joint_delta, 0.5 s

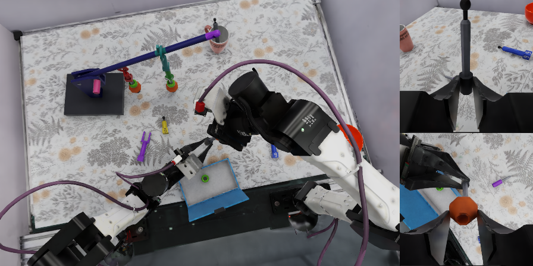R joints 38 84 91 -66 -20 -15, 222 -67 252, 19 56 -81, 87 -47 -12, 37. L joints -55 90 19 72 6 7, 220 -30 138, 49 -87 2, -86 -49 -13, 18. Camera 116 9 883, 18 -3 -98, -18 -98 0

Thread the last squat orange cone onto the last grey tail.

R499503499500501500463 L500493501492501498482
